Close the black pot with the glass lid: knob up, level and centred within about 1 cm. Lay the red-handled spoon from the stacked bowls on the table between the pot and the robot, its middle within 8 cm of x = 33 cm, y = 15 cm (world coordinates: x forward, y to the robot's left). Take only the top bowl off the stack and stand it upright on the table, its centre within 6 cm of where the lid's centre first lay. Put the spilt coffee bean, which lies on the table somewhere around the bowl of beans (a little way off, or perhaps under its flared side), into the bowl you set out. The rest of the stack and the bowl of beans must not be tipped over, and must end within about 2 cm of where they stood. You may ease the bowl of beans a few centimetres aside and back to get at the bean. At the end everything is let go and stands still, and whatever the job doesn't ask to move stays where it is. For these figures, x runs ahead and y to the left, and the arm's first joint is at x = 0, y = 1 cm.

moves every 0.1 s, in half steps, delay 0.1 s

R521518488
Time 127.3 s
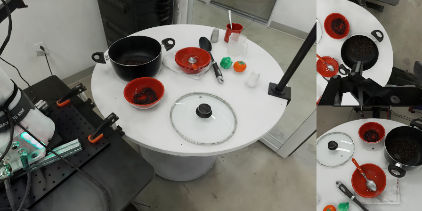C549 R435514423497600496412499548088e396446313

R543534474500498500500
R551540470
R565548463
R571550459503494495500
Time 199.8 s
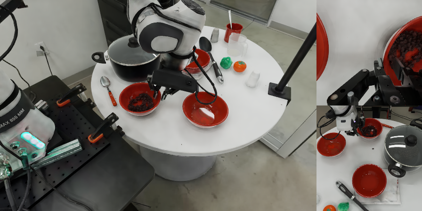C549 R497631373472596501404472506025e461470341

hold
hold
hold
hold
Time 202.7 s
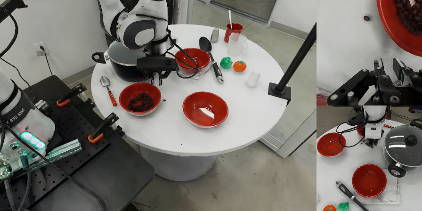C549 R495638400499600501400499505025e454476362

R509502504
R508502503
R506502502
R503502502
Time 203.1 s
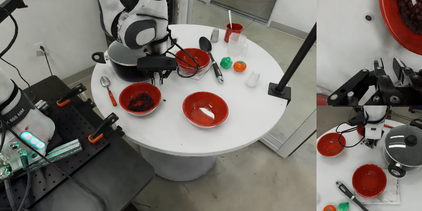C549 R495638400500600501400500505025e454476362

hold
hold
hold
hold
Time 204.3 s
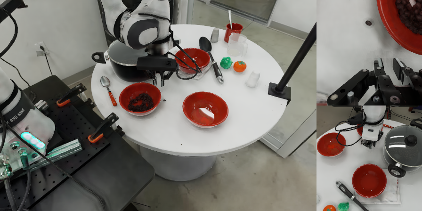C549 R497638398499600498402499517025e454477363

R517494480494554508500
R514494480494554508500
R514494480494554508500
R511496478493554507500
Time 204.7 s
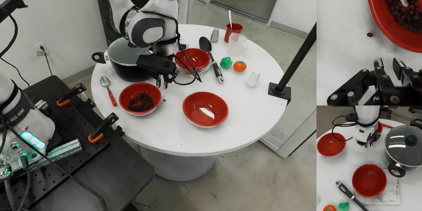C549 R501638394495600495410498543025e454477363

R508496479493554507500
R503496478493554507500
R501498478494556508500
R499498477494556508500
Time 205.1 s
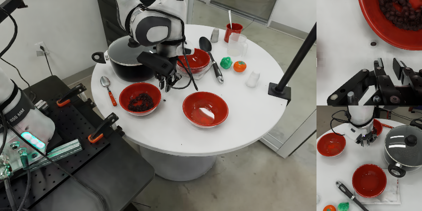C549 R503637390491599493424498565025e454477363

R500498476494556508500
R499498474494554508500
R497498476494552508500
R493498485497540505500
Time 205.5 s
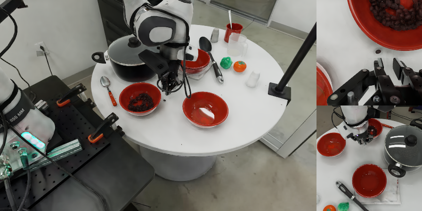C549 R504637385486599492445499583025e454477363

R494498488497536505500
R490498490498534506500
R490498490497534508500
R490502490498530506500
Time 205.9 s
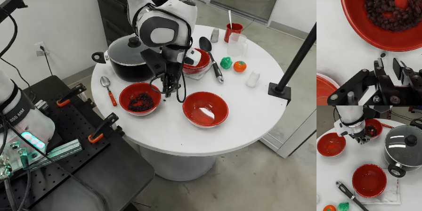C549 R504636383483598493461500592025e454477362

R491508491499524504500
R491510496499518504500
R490508500499512504500
R492506501502508504500
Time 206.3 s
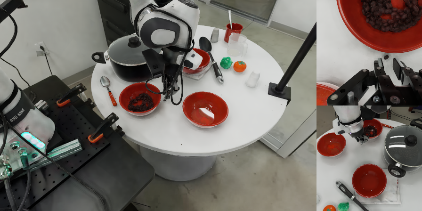C549 R504637381481598493470501596025e455477362

R492504504502504504500
R492502504
R494502505
R495502504
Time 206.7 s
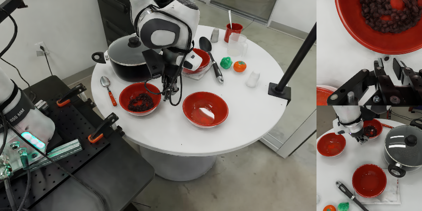C549 R503637381481598493472501596025e455477362

R496502502
hold
hold
hold
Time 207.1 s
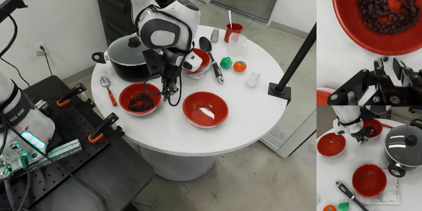C549 R503638381480598494473500596025e455477362

hold
hold
R497506500
R494514501
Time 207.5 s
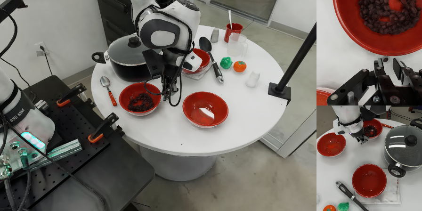C549 R503638381479598494473500596025e455477363

R494518501
R494522501
R498518503
R500518503
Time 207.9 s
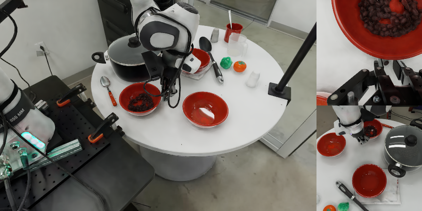C549 R502640381478597494473500596025e456479363

R502518504
R503516502
R505514503
R506510502
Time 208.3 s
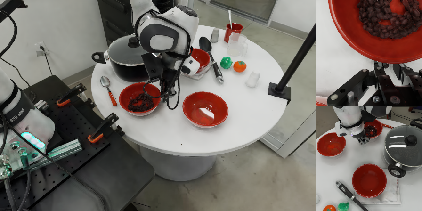C549 R501642381478597493472500596025e456480364

R506506502
R508504503
R508502503
R508502503
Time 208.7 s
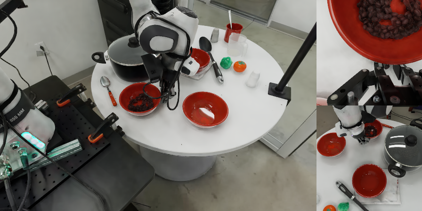C549 R501642381478597493472501596025e456480364

R503504502
hold
hold
R498500496
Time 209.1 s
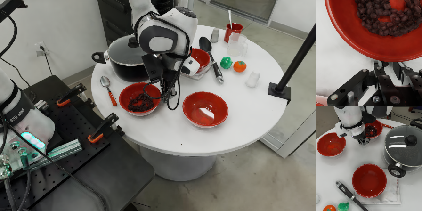C549 R502643381480598494472500596025e457481364

R498498496
R497496498
R497496498
R497496498
R497496498
R497496498
R497496498
R497496498
R498496499
hold
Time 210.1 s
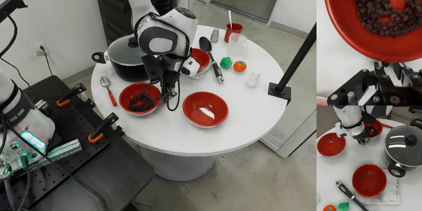C549 R502643381480598494473500596025e457481364

hold
hold
R502508501
R502512501
R502516501
R502518501
R502518501
R502518501
R502516501
R502514501
R500500500
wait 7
R500500500500500500475
R500500500500500500475
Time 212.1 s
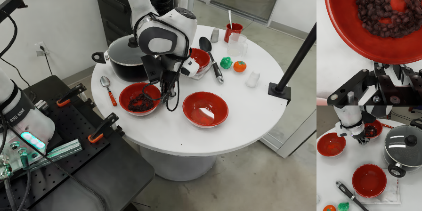C549 R501643381479598494473500596023e457481364

R500500500500500500477
R500502500500500500487
R500500500500500500490
R500500500500500500490
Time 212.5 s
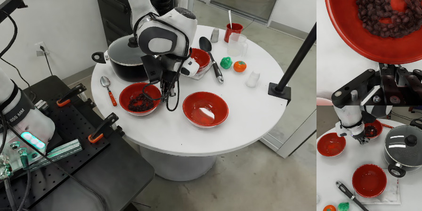C549 R501643381479598494473500596010e457480363

R500500500500500500490
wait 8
R508482503
R518462506
R537424507
R554390504
R580380481
R600382463
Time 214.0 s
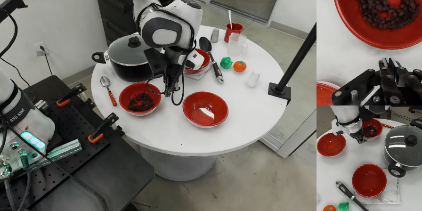C549 R506634382481598496472499596010e455476361

R599418447496502502490
R591456437495502504490
R583486431497500505490
R560502447495500507490
